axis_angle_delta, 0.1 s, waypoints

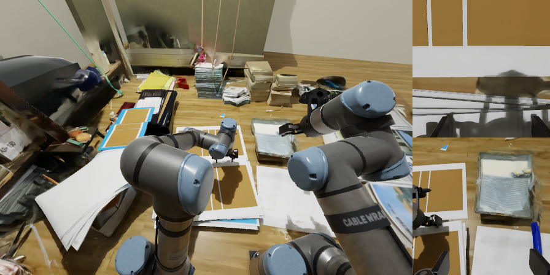R 374 -307 436, 51 1 -86, 2 -100 0, 88. L 504 -74 59, 3 0 -100, 8 -100 0, 87. Camera -83 -7 894, 68 4 -73, 6 -100 -1

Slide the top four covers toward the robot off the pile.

left position: 1.7 -1.0 0.1; rotation: 0.53 0.82 0.20 0.2
